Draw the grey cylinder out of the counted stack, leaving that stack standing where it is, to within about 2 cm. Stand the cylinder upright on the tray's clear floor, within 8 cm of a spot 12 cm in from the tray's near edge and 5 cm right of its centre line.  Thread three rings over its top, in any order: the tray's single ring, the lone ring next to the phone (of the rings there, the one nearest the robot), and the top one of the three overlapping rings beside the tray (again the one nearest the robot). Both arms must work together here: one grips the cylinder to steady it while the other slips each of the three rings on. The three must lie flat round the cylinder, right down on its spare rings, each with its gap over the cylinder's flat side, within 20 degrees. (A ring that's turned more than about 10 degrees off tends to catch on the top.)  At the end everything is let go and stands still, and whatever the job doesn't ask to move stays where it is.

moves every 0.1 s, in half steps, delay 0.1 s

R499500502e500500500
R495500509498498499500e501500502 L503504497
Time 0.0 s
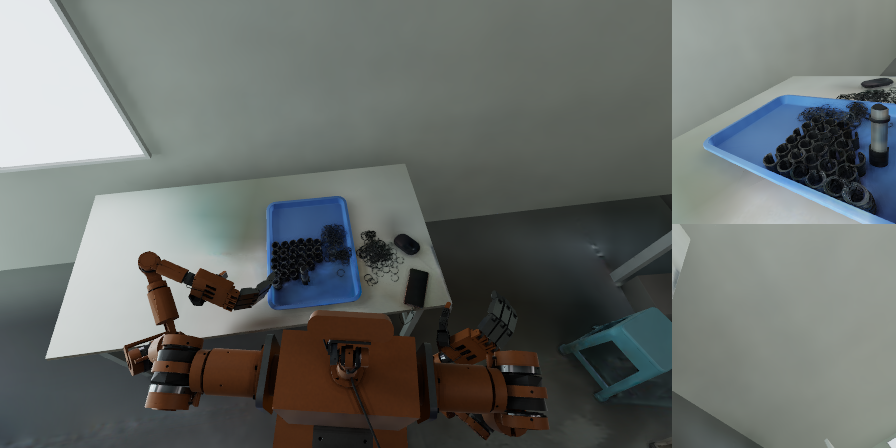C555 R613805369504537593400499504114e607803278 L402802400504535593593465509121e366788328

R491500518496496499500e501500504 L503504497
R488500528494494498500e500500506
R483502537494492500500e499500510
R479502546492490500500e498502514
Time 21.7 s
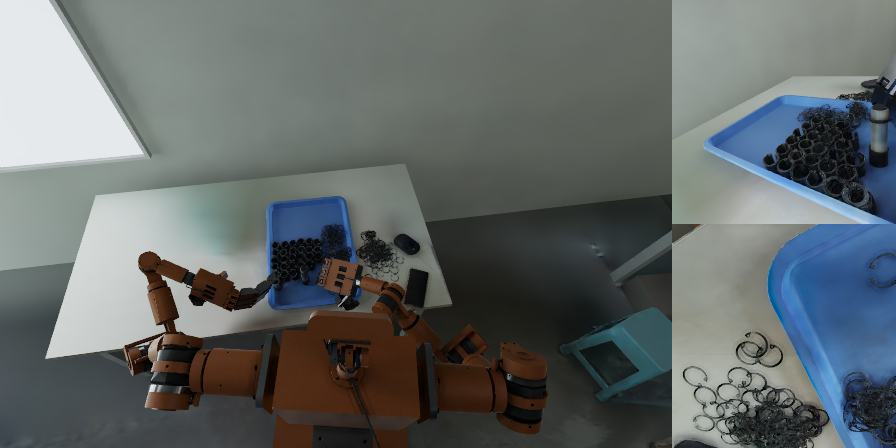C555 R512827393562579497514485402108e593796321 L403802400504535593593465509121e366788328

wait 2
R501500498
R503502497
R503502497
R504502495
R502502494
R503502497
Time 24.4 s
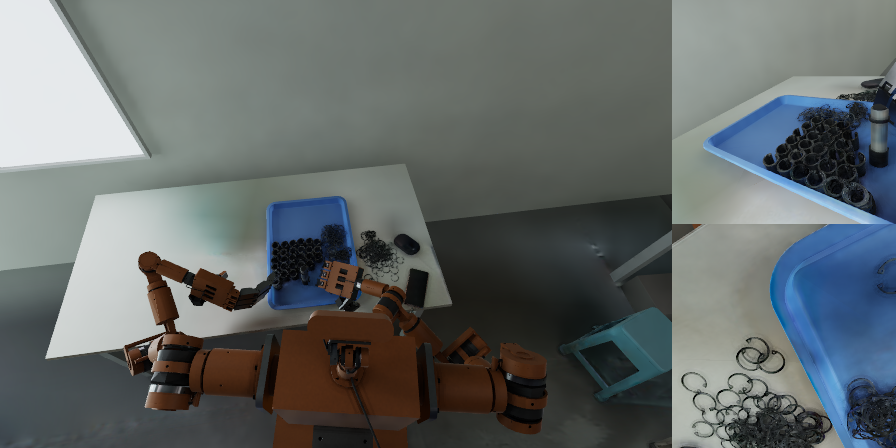C555 R513830392562579498514486402108e594797319 L403802400504535593593465509121e366788328

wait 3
R499500502
R500502500
R501502513499492502500
R502500523499484502500
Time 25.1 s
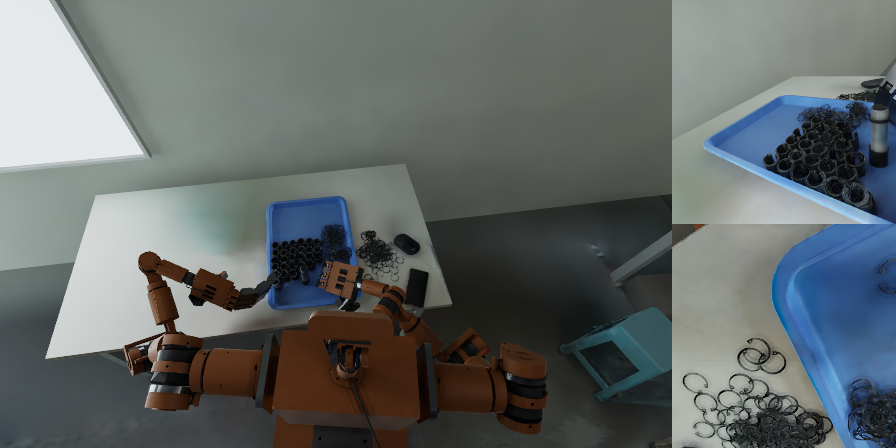C555 R513830392561579498516485402108e595797320 L403802400504535593593465509121e366788328

R502500528500482500500
R504500524500484500500
R502500521500484500500
R501500519500486500500
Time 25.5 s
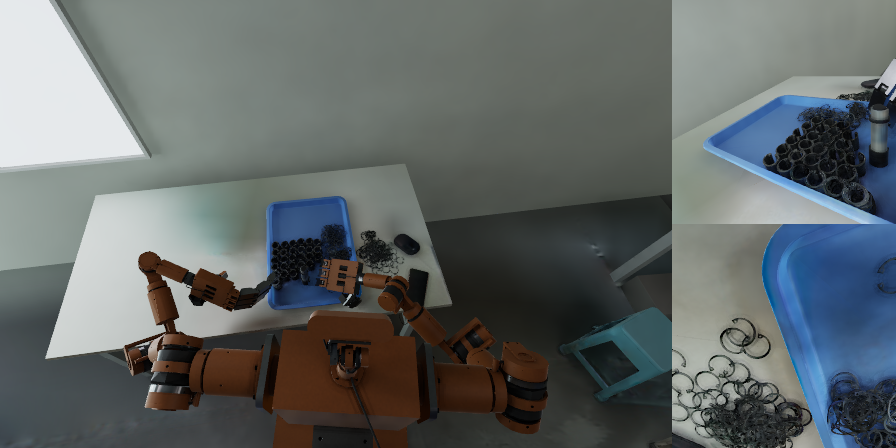C555 R513830397561579506527486405108e599794327 L403802400504535593593465509121e366788328

R499500518500488500500
R501500517500490500500
R502500515500490500500
R500500515500490500500
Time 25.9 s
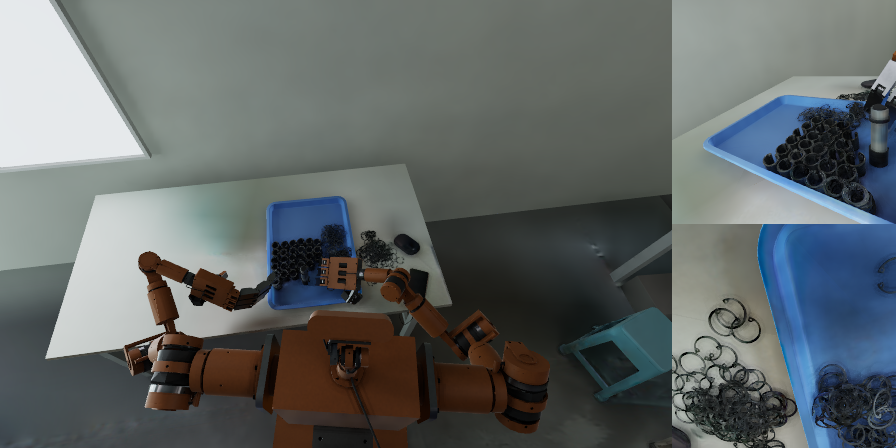C555 R513830400560579511536486408108e601791332 L403802400504535593593465509121e366788328

R501500511498494501500
R500500508498494501500
R500500508500494500500
R499500510500494500500
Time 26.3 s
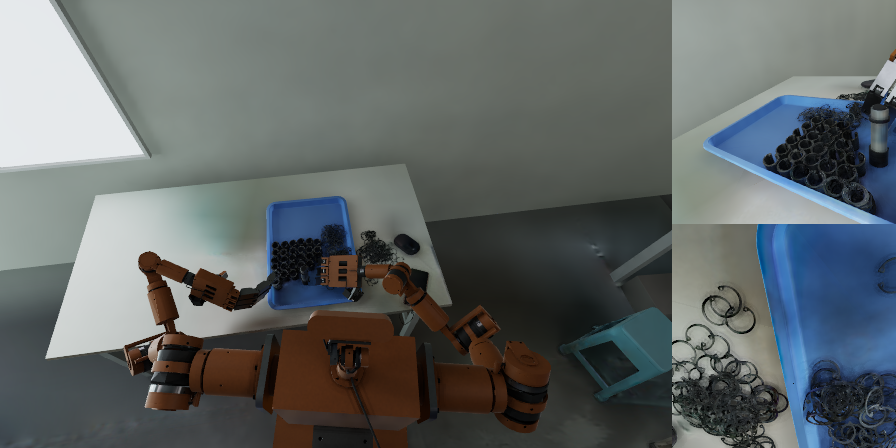C555 R513830403559579514541485410108e601788336 L403802400504535593593465509121e366788328

R499500510500494500500
R500500508
R500500506500496500500
R500500506500494500500
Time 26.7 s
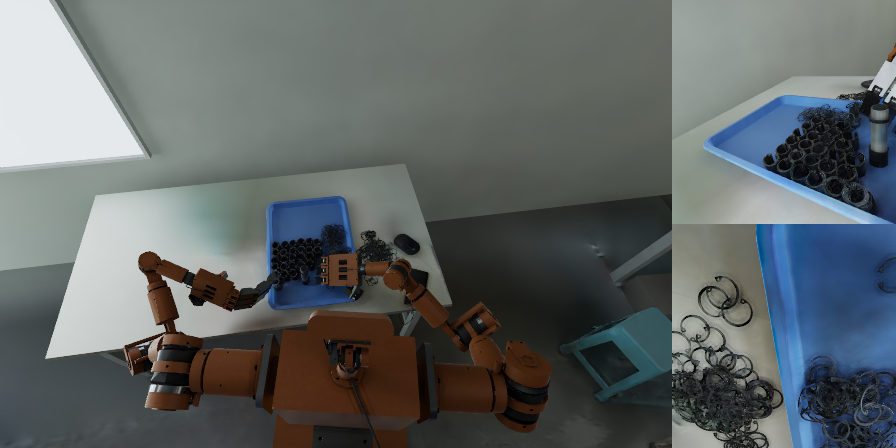C555 R513830404559579516544485411108e601787338 L403802400504535593593465509121e366788328

R500500506
R501500504500498500500
R501500504500496500500
R500500506
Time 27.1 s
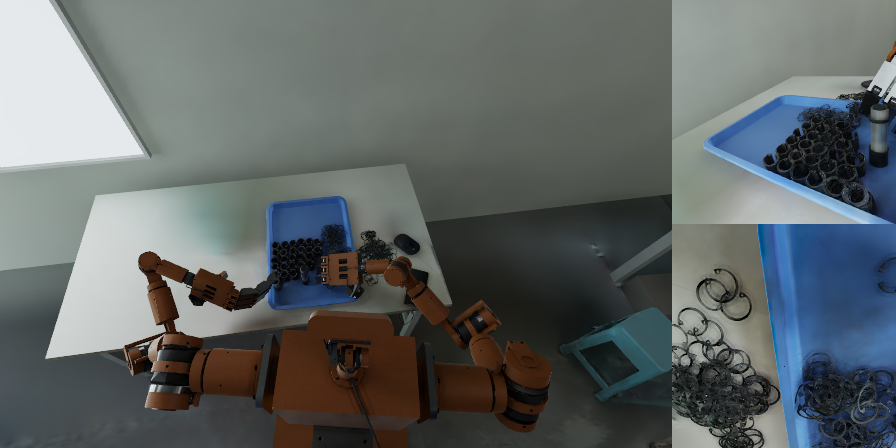C555 R514830405558579518546485413108e601786339 L403802400504535593593465509121e366788328

R498500506500496500500
R499500504
R501500504
R500502506500496500500
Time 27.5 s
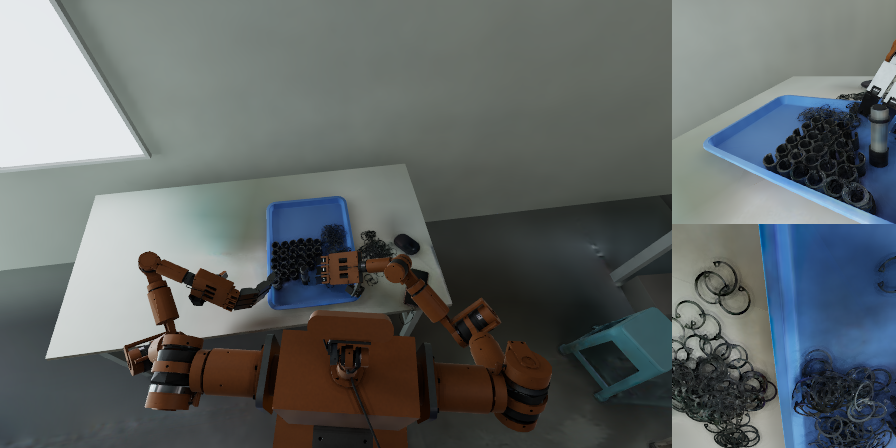C555 R514830406558579519548485414108e601785341 L403802400504535593593465509121e366788328

R500500506
R501500504
R499500504500498500500
hold
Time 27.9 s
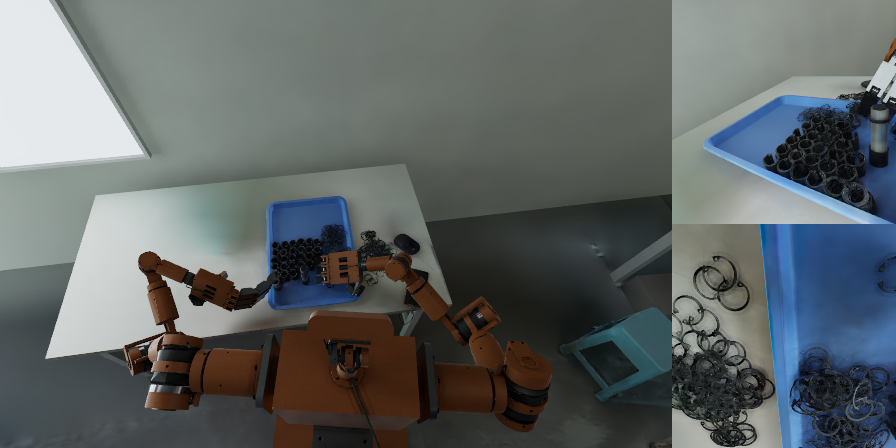C555 R514830407557579520550485415108e601784342 L403802400504535593593465509121e366788328

hold
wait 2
R500494500
R500488500
R500484500
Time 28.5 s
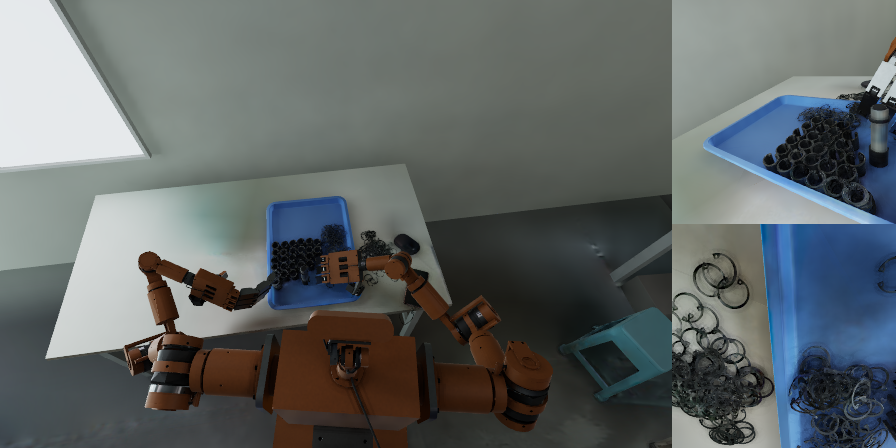C555 R514830408558579521551485415108e601784342 L403802400504535593593465509121e366788328

R500482500
R497478489500514500500
R494474477500530500500
R495472476502534499500
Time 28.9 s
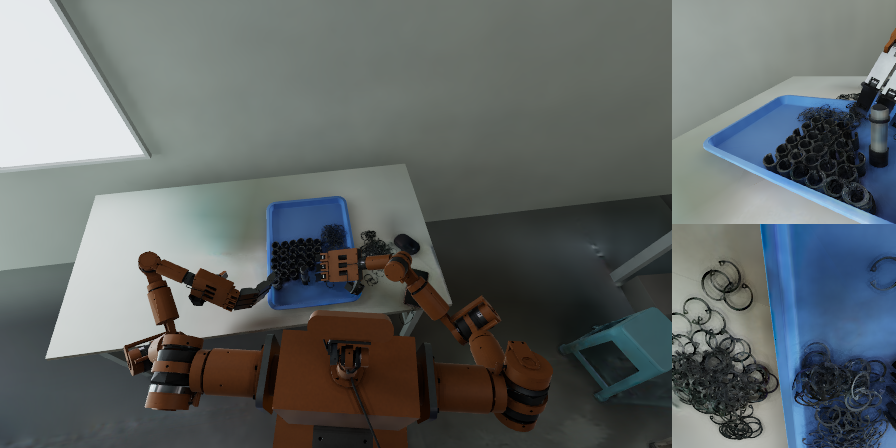C555 R513825406559579516544485412108e600784341 L403802400504535593593465509121e366788328

R495476474502534499500
R493474473502534499500e462530450
R493474473502536499500e451528446
R496484484502522501500
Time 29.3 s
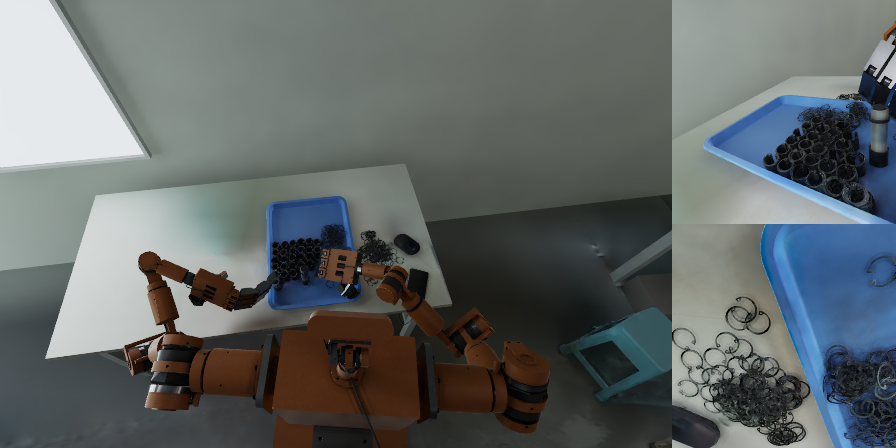C555 R512820400562579500520485403108e596790333 L403802400504535593593465509121e366788328

R499496496
hold
hold
hold
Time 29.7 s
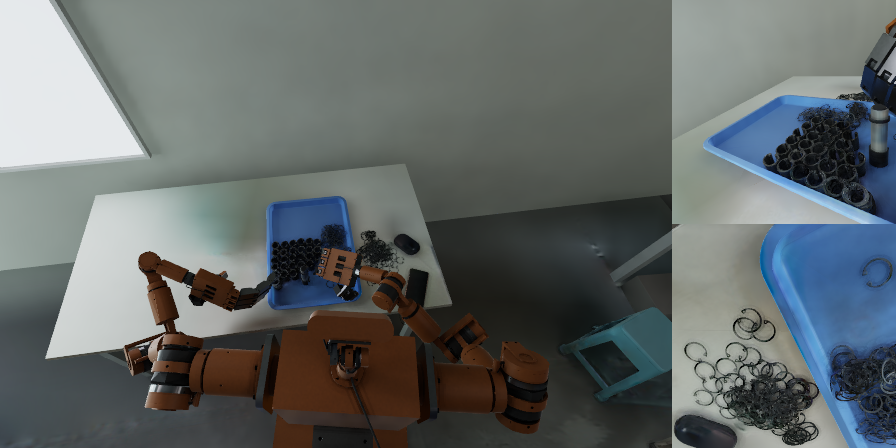C555 R511818398561579497514486402108e592792329 L403802400504535593593465509121e366788328

R498508501
R498514501
R498516501
R496516501
R498514501
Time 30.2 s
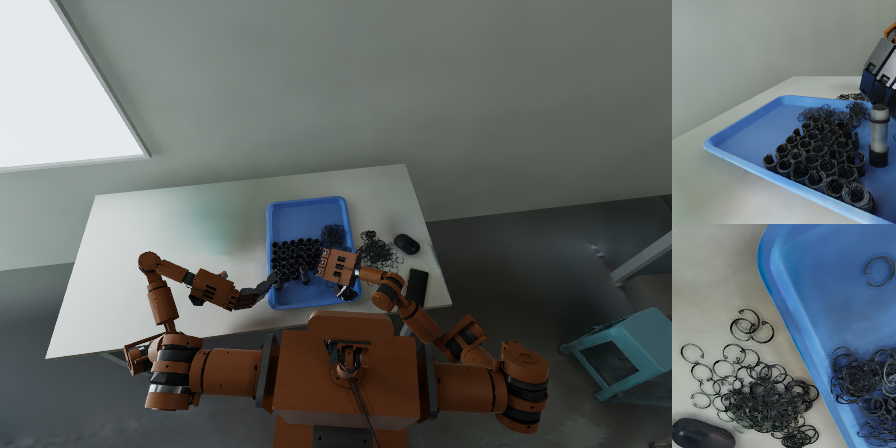C555 R511820399561579497514486402108e592792329 L403802400504535593593465509121e366788328

R498512501
R498510501
R498510501
R498510501
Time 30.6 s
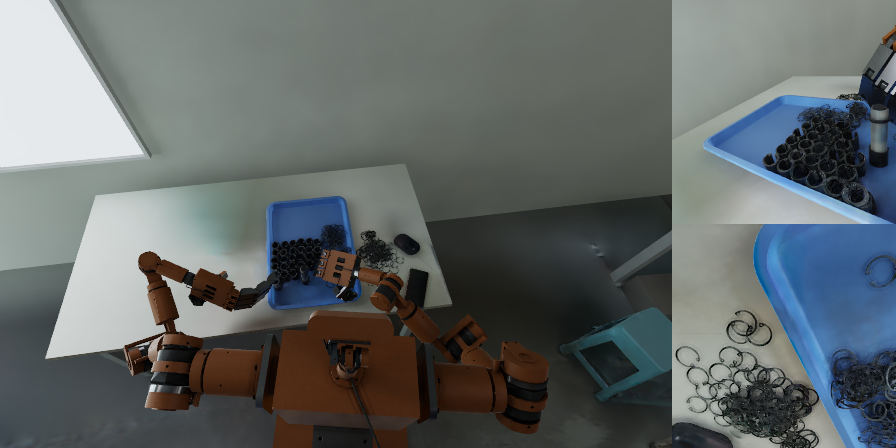C555 R510823399561579497514486402108e592792328 L403802400504535593593465509121e366788328

R498508501
R498506499
R498506499
R500506500
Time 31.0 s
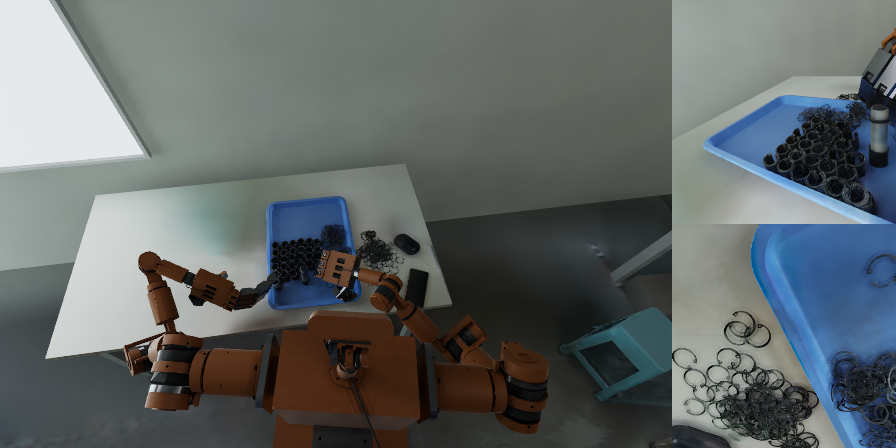C555 R510824400561579497514486402108e593793328 L403802400504535593593465509121e366788328

R499506502
R498506501
R498506499
R498504499
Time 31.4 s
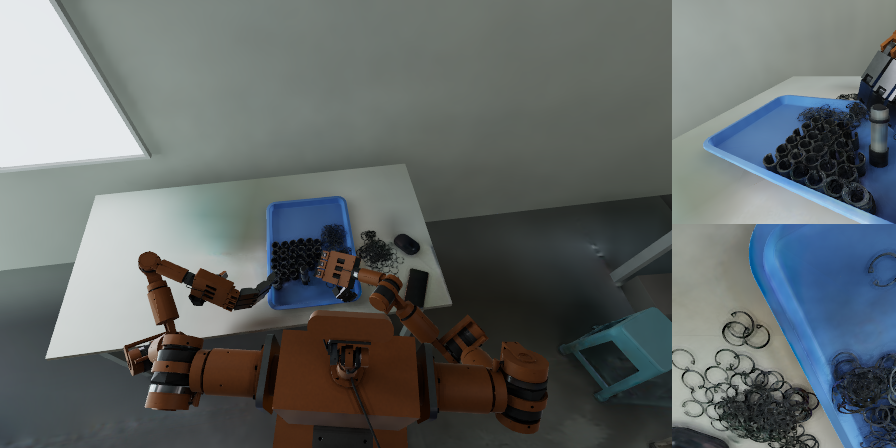C555 R510826400561579497514486402108e593793327 L403802400504535593593465509121e366788328

R498504499
R499504502
R499504502
R500504500
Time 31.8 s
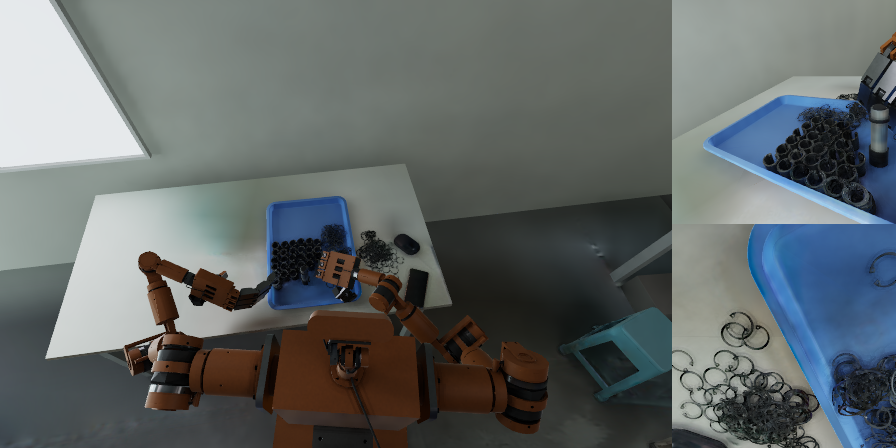C555 R510827400561579497513486402108e593793327 L403802400504535593593465509121e366788328

R498506499
R498506499
hold
hold
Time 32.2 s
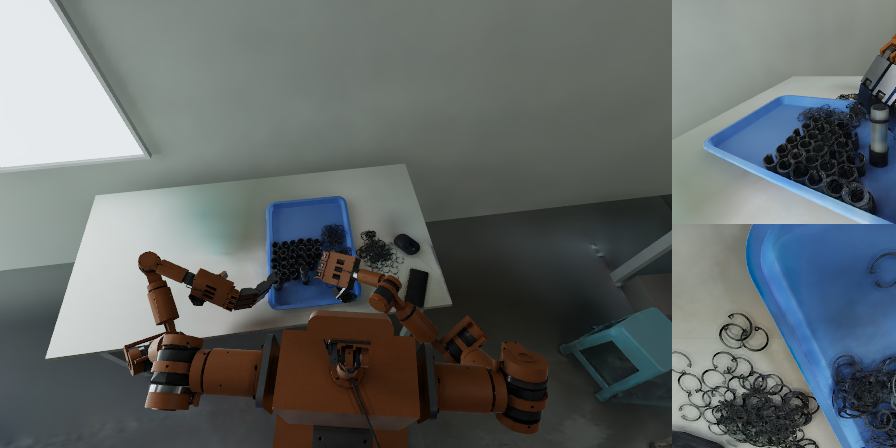C555 R510828400561579497513486402108e593793327 L403802400504535593593465509121e366788328

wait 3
R500502500
R500504500
R500506500
hold
R500502500
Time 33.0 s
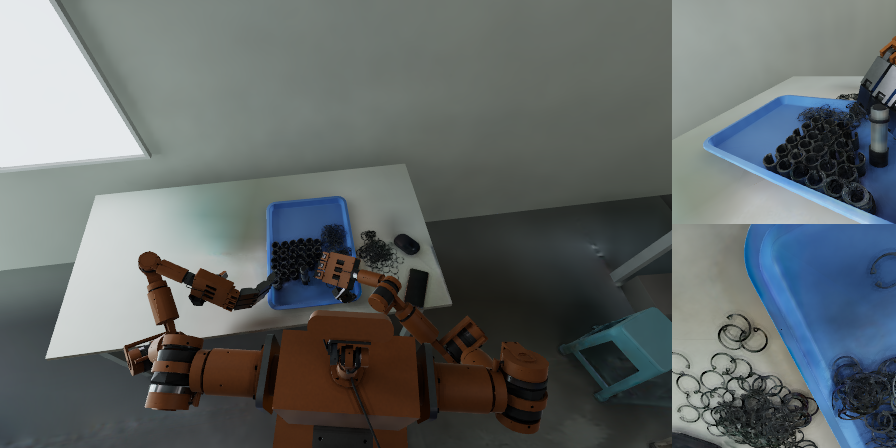C555 R510828400561579497513486402108e593793327 L403802400504535593593465509121e366788328

R500504500
R500504500
R500504500
R500504500
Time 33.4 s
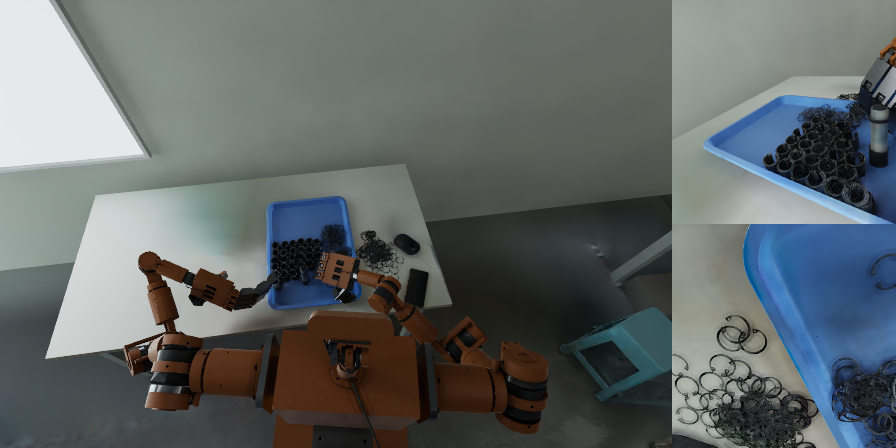C555 R510829400561579497514486402108e593793327 L403802400504535593593465509121e366788328

R500504500e507498506
R500504500e508498509
R500504500
R500500500
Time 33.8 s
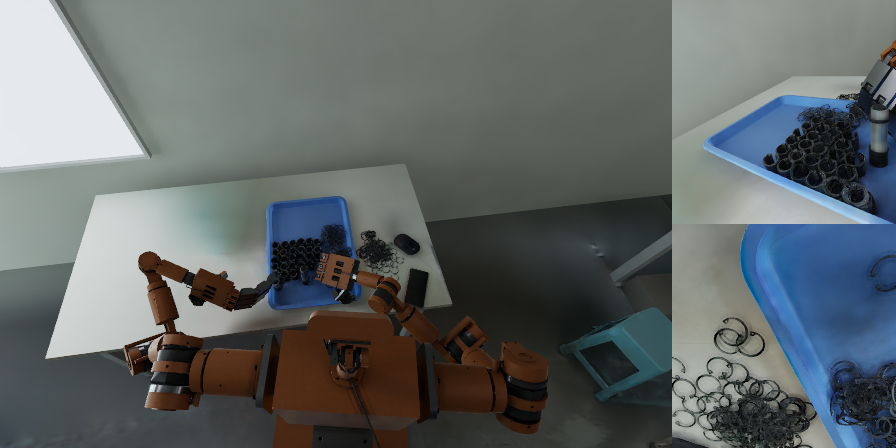C555 R509830400561579497514486402108e594793327 L403802400504535593593465509121e366788328

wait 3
R500494500
R500488500
R500490500
hold
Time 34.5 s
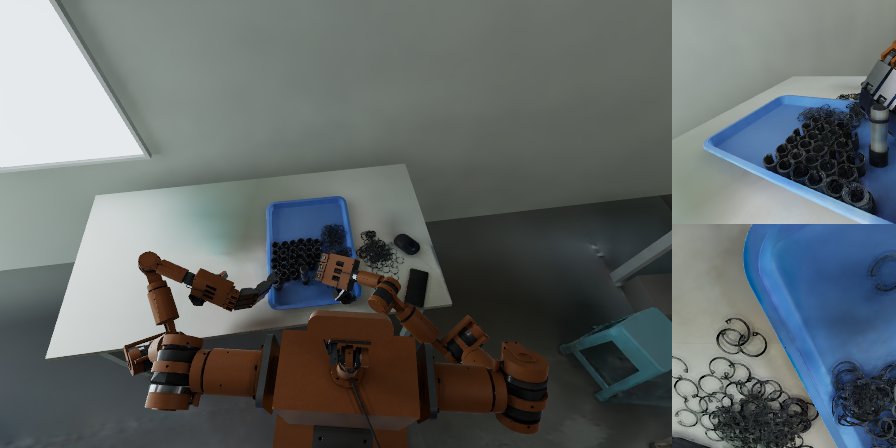C555 R510829400561579497514485402108e594793327 L403802400504535593593465509121e366788328

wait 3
R500500500
R502502499
R503502497
R503502497
R503502497
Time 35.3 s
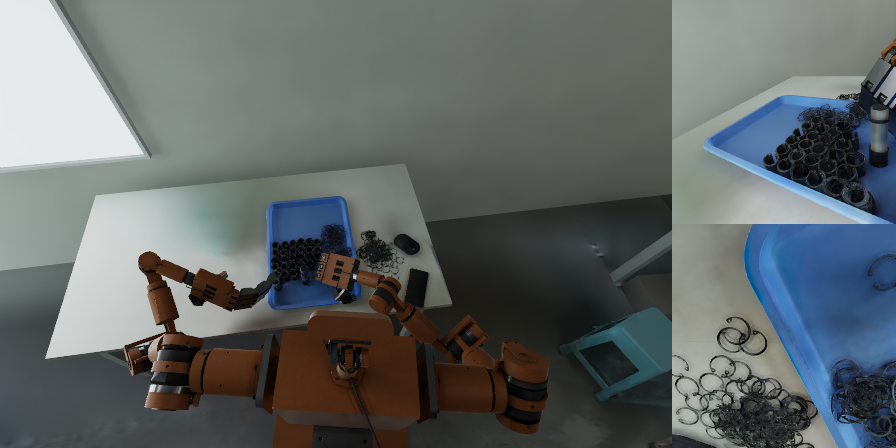C555 R510829400561579497514486402108e594793327 L403802400504535593593465509121e366788328

R503502497
R503502497
R503504497
R501504498
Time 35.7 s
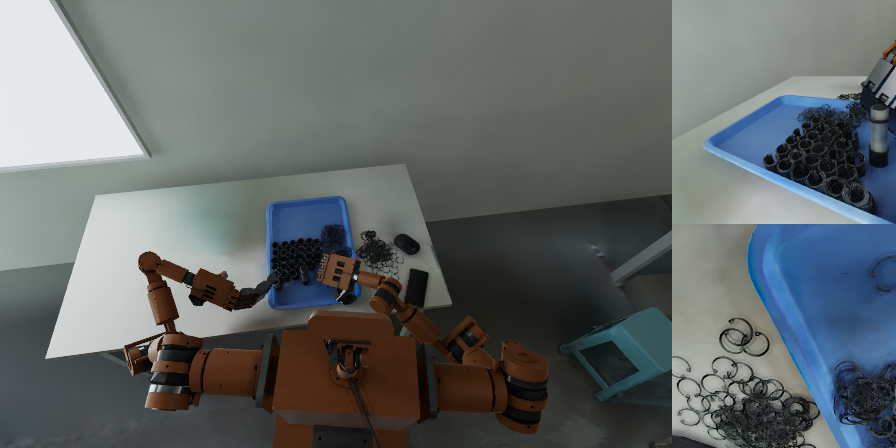C555 R510829399561579497514486402108e594793327 L403802400504535593593465509121e366788328

R500504500
R502506501
hold
R500502500
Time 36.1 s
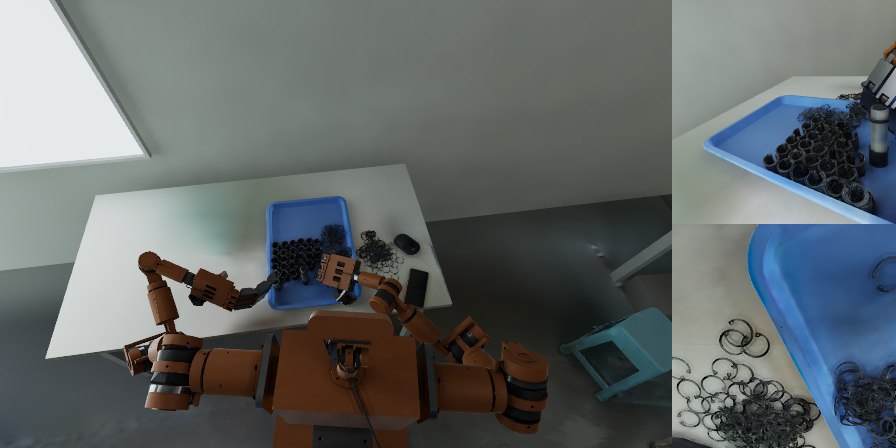C555 R510829399561579497514486402108e595794326 L403802400504535593593465509121e366788328

R499504498
R501506498
R500504500
R500500500
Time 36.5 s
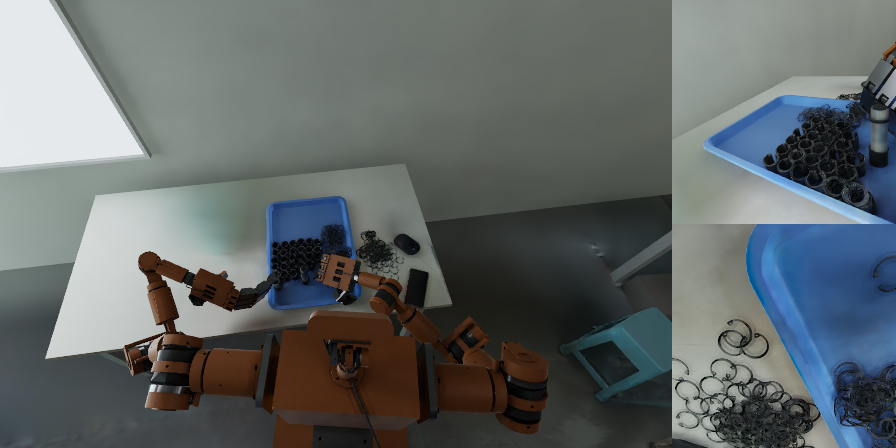C555 R510830399561579497514486402108e595794326 L403802400504535593593465509121e366788328

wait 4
R500494500
R499486502
R499490502
hold
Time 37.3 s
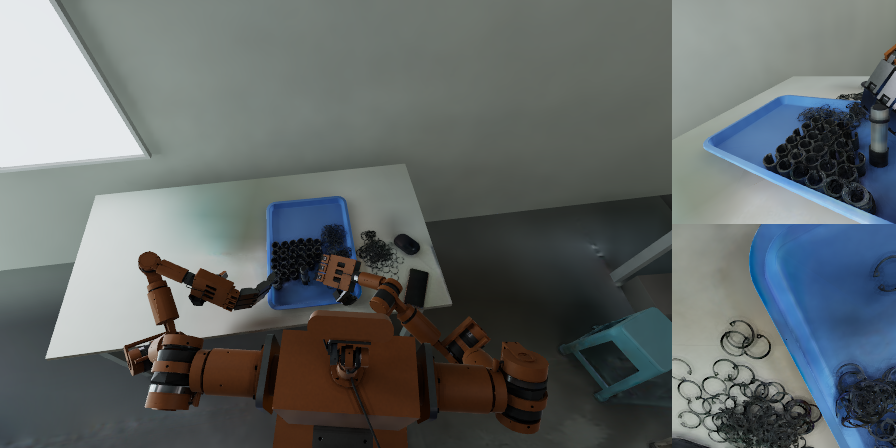C555 R511830399561579497514485402108e595794326 L403802400504535593593465509121e366788328

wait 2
R501500498
R501502496
R503504497
R503502497
R503502497
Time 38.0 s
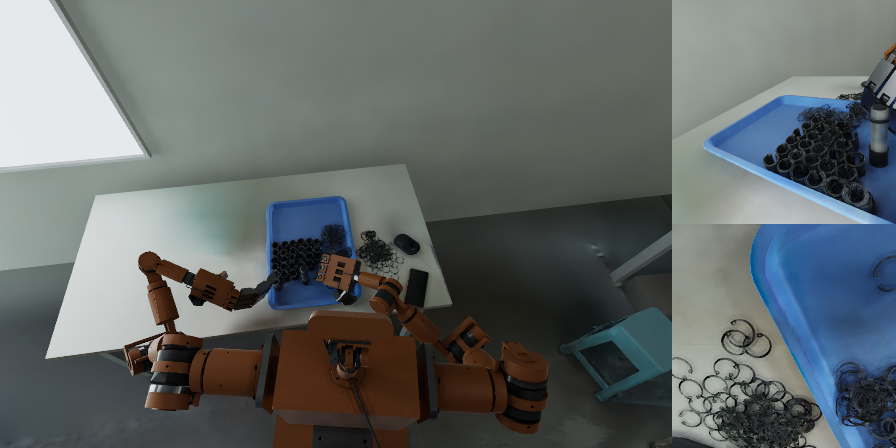C555 R511829398561579497514486402108e595794326 L403802400504535593593465509121e366788328

R501502496
R501504498
R500506500
R500506500
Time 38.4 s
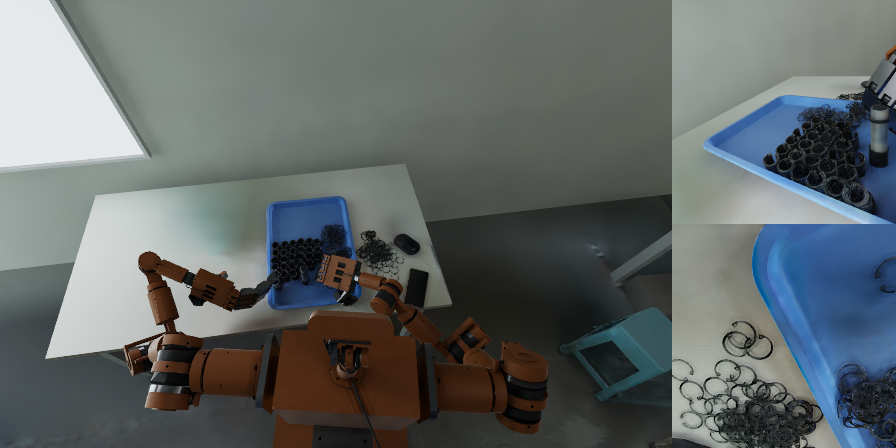C555 R511830398561579497514486402108e595794326 L403802400504535593593465509121e366788328

hold
R500504500
R502504501
R500504500
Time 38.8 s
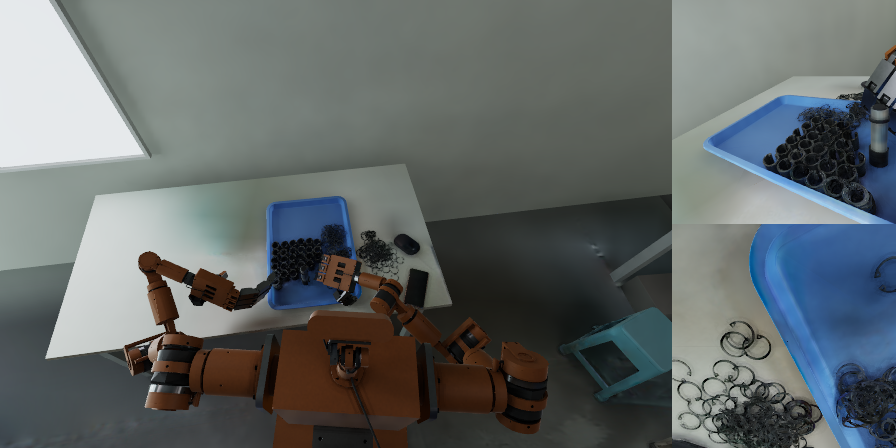C555 R511830398561579497514486402108e595794326 L403802400504535593593465509121e366788328

R500500500
R500500500
R500500500
R500498500
R501496498
R501496498
hold
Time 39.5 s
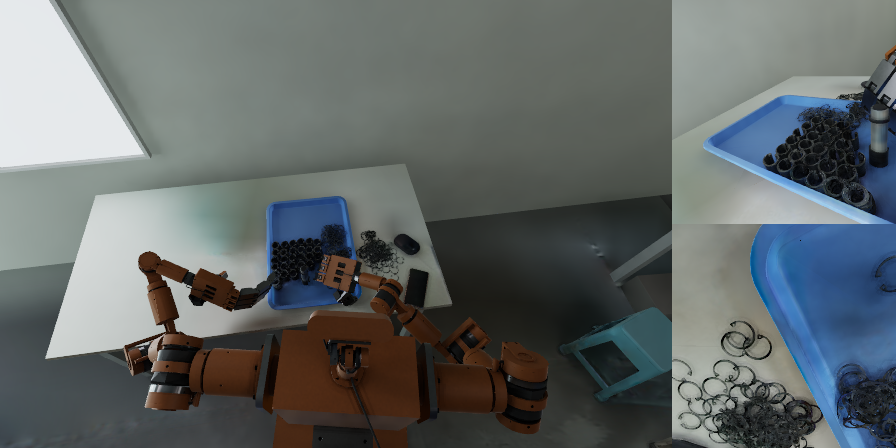C555 R511830398561579497514486402108e595794326 L403802400504535593593465509121e366788328

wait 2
R500502500
R500504500
hold
R500504500
R500504500
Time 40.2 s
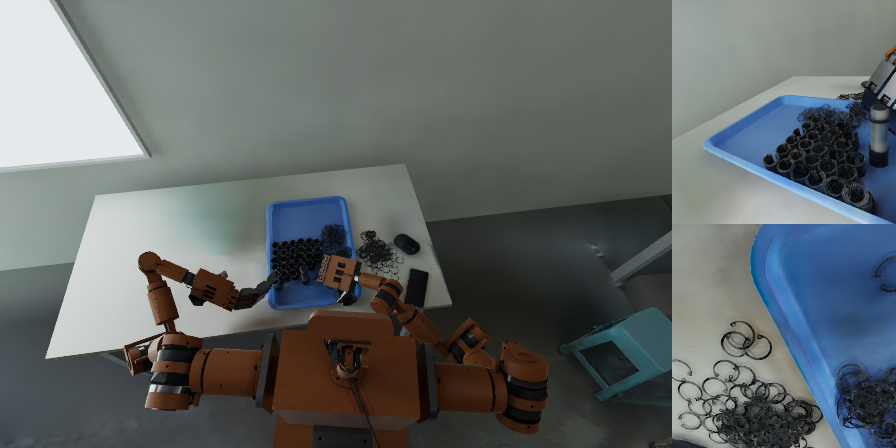C555 R511830398561579497514486402108e595794326 L403802400504535593593465509121e366788328

R500504500
R501504498
R500500500
R500500500
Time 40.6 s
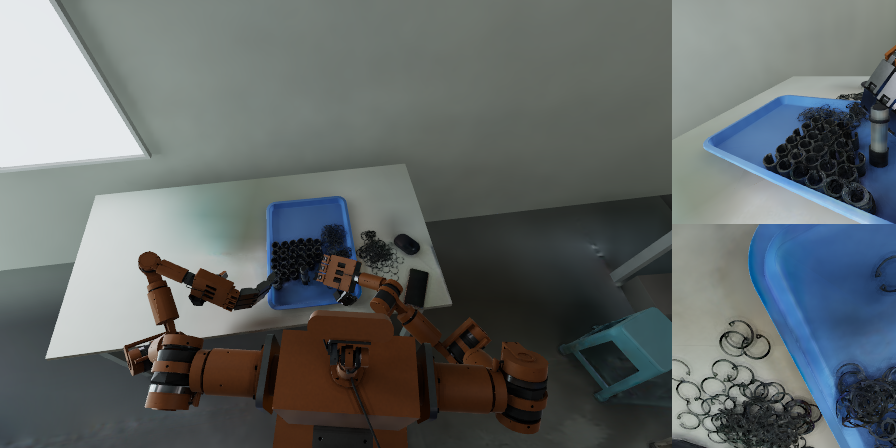C555 R511830399561579498514486402108e596794326 L403802400504535593593465509121e366788328

R500500500
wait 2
R500500500
R505500497498492499500
R507500496498486499500
R508500494500486500500
R505500495500486500500
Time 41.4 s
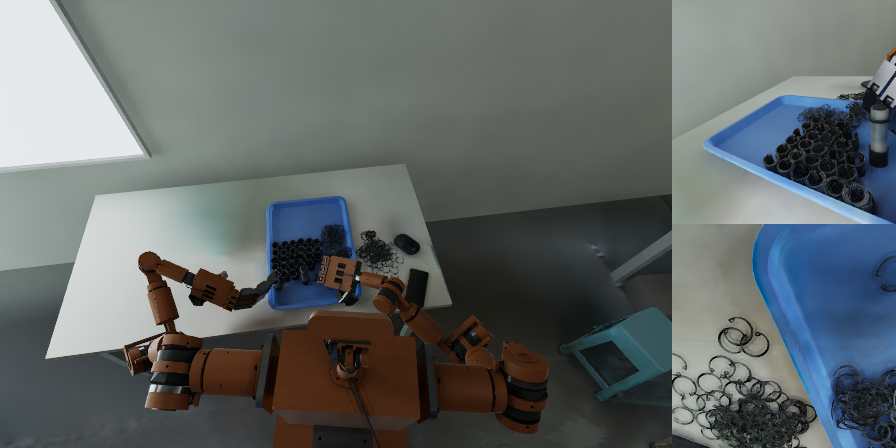C555 R512830398561579501520486403108e598793328 L403802400504535593593465509121e366788328

R505500495500488500500
R505500495498490499500
R505500497500490500500
R503500497500490500500
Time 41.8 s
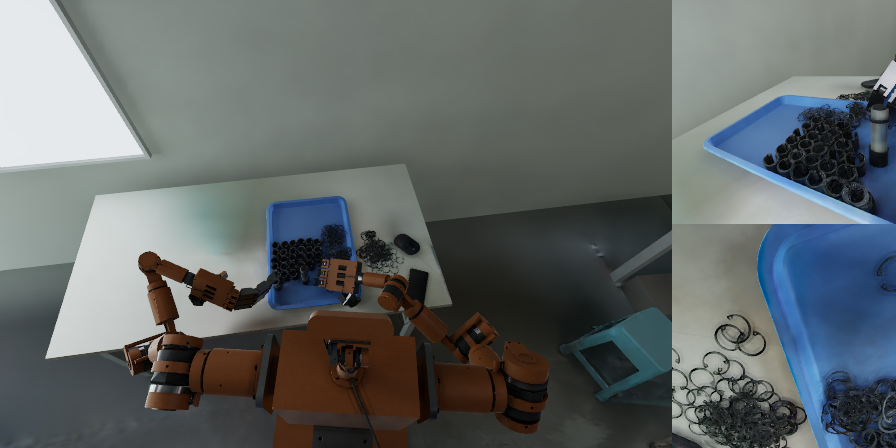C555 R513830397561579507528486405108e602792330 L403802400504535593593465509121e366788328

R503500497500490500500
R504500495498490499500
R505500495498490499500
R505500497500492500500
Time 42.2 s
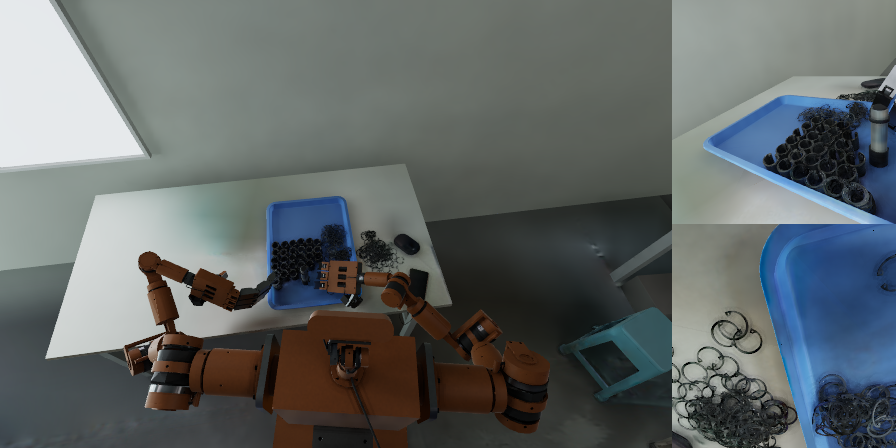C555 R513830396561579511536486408108e604791332 L403802400504535593593465509121e366788328

R503500497500492500500
R503500497500490500500
R503502497500488500500
R505500497500488500500
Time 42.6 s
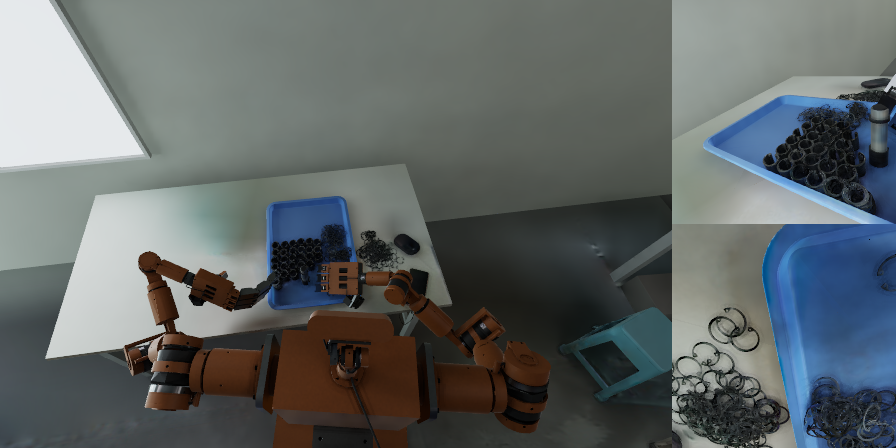C555 R514830396560579516542486410108e606790334 L403802400504535593593465509121e366788328

R505500495498488501500
R503500497498490499500
hold
hold
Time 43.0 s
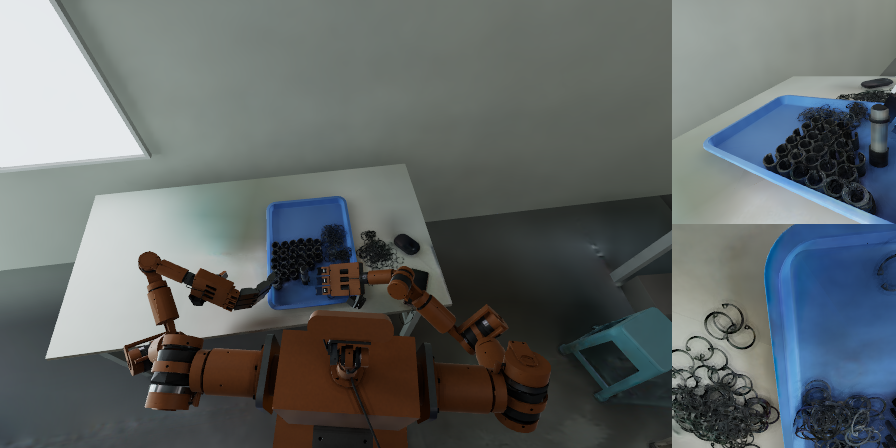C555 R515830395558579520549486414108e608788336 L403802400504535593593465509121e366788328

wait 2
R500496500
R500490500
R500486500
R500484500
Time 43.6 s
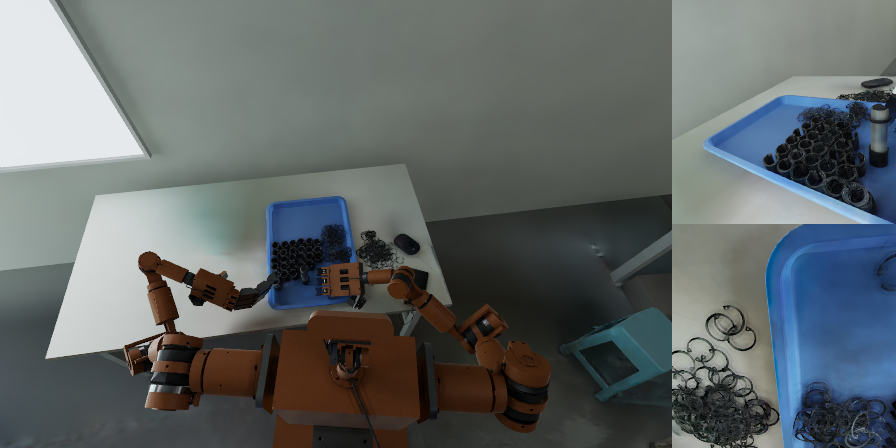C555 R515830395559579519549485414108e608788336 L403802400504535593593465509121e366788328

R503488505501498502500
R503494511
R503496511503498503500
R504496509
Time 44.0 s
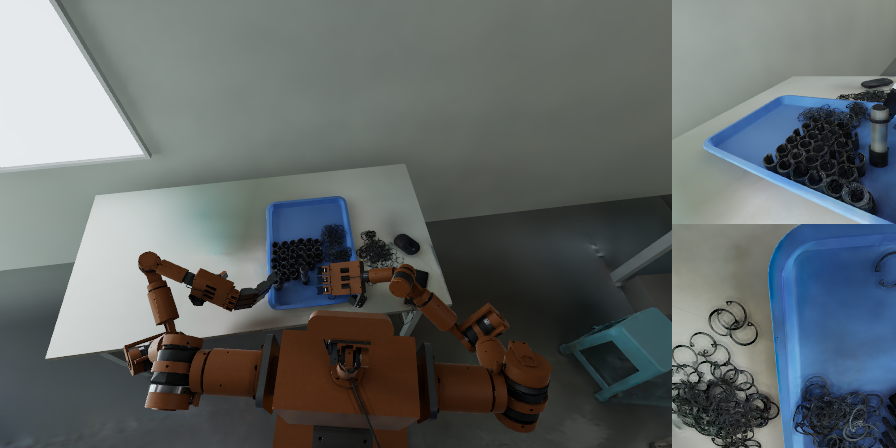C555 R516828396558579520550486414108e609787337 L403802400504535593593465509121e366788328

R504496509
R504496509502498501500
R504496509
R502498507
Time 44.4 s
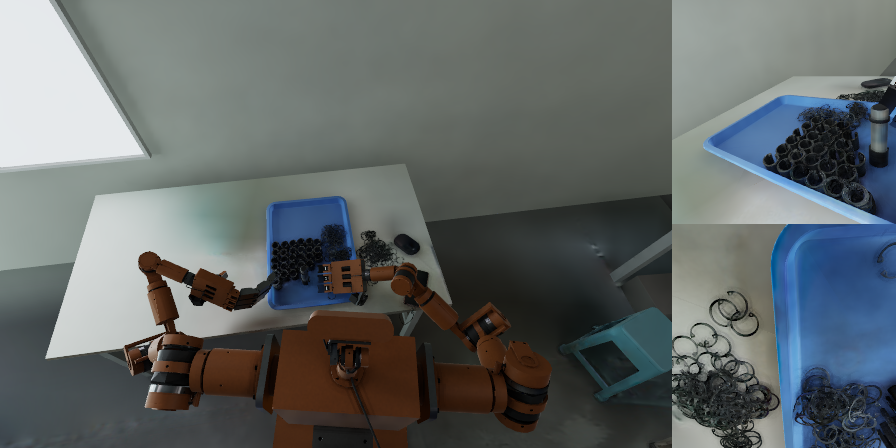C555 R516827398557579522551488415108e609787338 L403802400504535593593465509121e366788328

R500498506501498502500
R503498505
R503498505
R501498504
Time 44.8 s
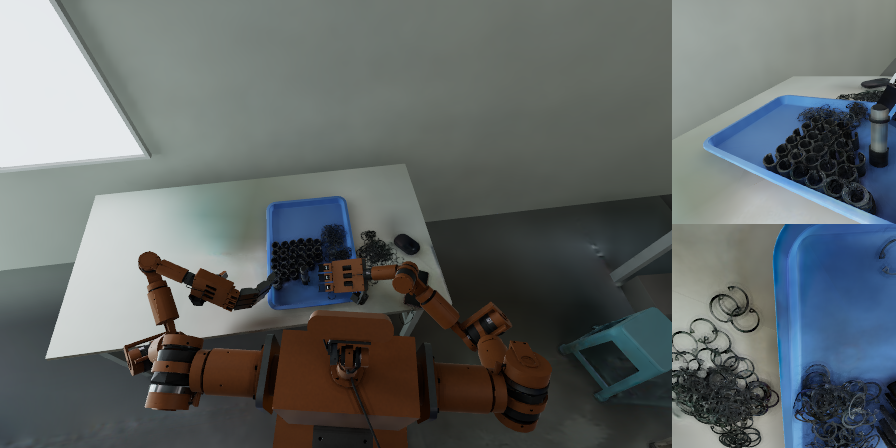C555 R517827399556580523552489415108e610787338 L403802400504535593593465509121e366788328

R501498504502498501500
R501498504
R503498505
R502498507502500501500
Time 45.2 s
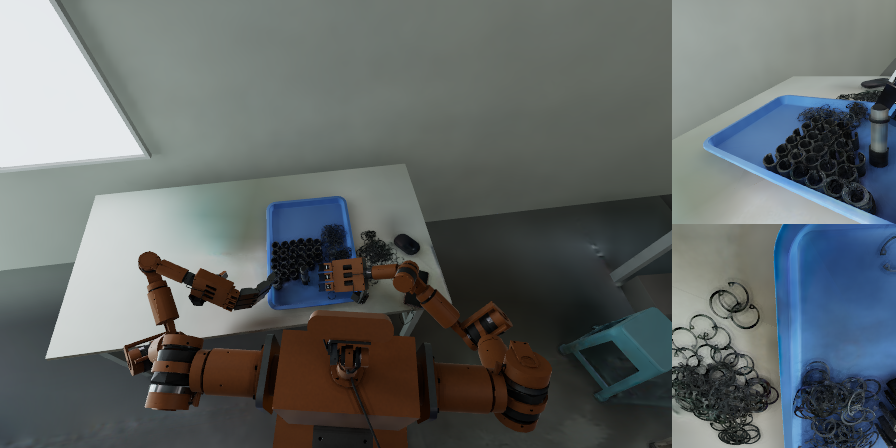C555 R517827399555580524553489416108e610786338 L403802400504535593593465509121e366788328

R500498506
R501498504501498502500
R501496504
R501496504
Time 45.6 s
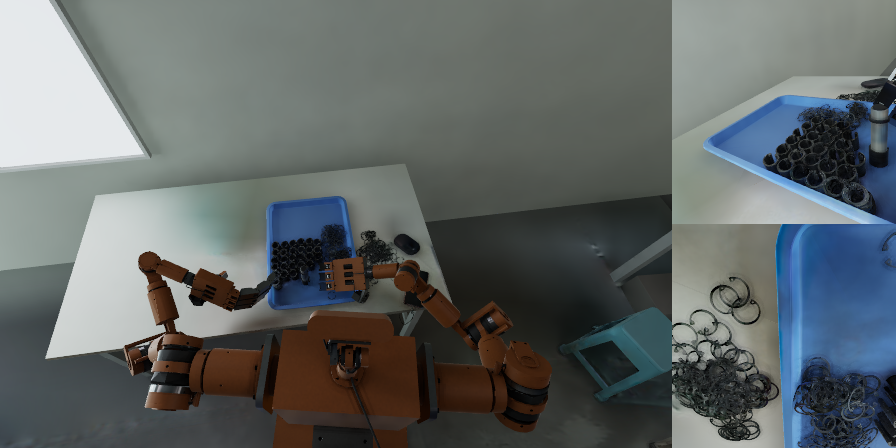C555 R517827400555580526553490416108e611786339 L403802400504535593593465509121e366788328

hold
hold
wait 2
R502504501
R502506501
